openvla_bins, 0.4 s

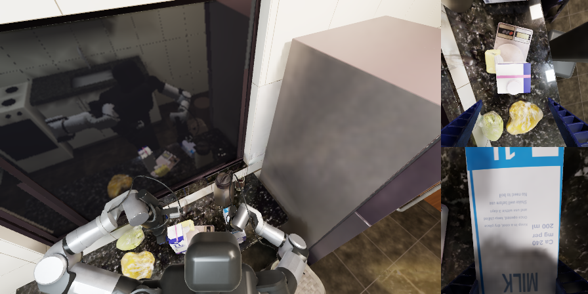R 90 497 1177, -9 51 86, 95 -22 23, 75. L -248 381 908, 27 59 76, 27 71 -65, 102. Camera 1253, -2 -67 -74

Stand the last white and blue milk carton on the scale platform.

98 126 91 96 124 201 138 128 128 128 128 128 128 254
